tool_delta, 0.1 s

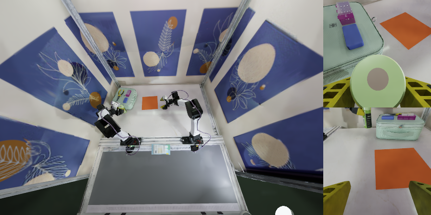R -24 848 545, -95 32 -2, -1 1 100, 84. L -437 822 475, 44 58 69, 86 -3 -52, 50. Camera 942, -2 86 50, 100 2 0

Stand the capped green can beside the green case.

R500500500500500500501 L484480495512500493459
